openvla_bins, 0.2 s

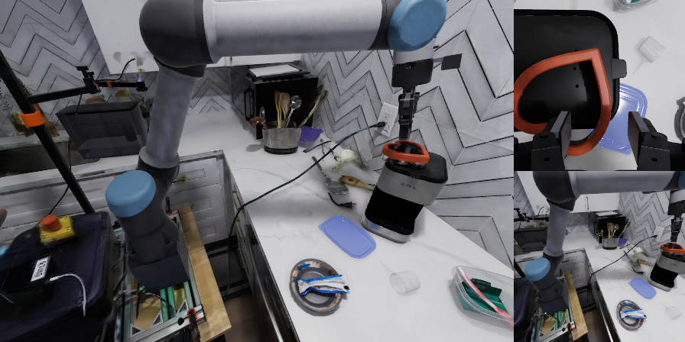R 374 -102 525, 15 92 35, -59 37 -72, 42. Camera 574, -2 -82 -58

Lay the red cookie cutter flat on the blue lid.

128 144 133 129 131 127 109
